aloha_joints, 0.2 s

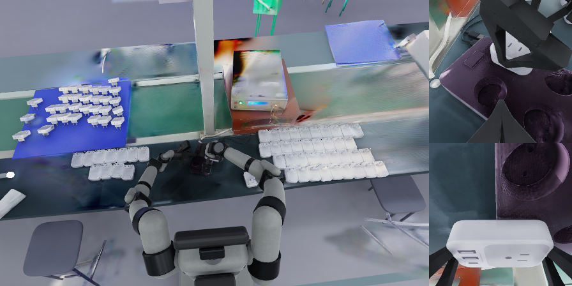R joints -48 16 -60 -73 -65 -17 -67, 552 -29 61, 34 -11 -93, 34 94 1, 82. L joints -34 22 -38 -52 18 -14 -58, 560 70 53, 20 -85 -48, -98 -22 -2, 0. Camera -138 -11 1255, 54 -2 -84, -7 -100 -2
[-0.590, 0.387, -0.656, -0.902, 0.315, -0.236, -1.005, 0.00, -0.844, 0.280, -1.041, -1.270, -1.135, -0.302, -1.164, 0.91]

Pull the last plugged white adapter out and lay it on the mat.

[-0.586, 0.392, -0.667, -0.908, 0.317, -0.223, -0.997, 0.00, -0.872, 0.304, -1.038, -1.316, -1.097, -0.302, -1.200, 0.45]
